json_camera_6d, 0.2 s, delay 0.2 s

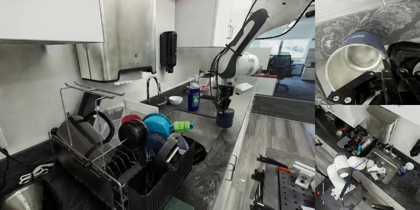R 349 55 828, 1 94 34, -75 23 -62, 6. Camera 437, -1 -94 -34
{"arm": {"position": [0.349, 0.055, 0.828], "rotation": [0.662, 0.247, -0.708, -0.749, 0.235, -0.619], "gripper": 0.006}}

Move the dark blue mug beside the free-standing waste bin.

{"arm": {"position": [0.351, 0.035, 0.818], "rotation": [0.651, 0.248, -0.717, -0.759, 0.231, -0.609], "gripper": 0.000}}
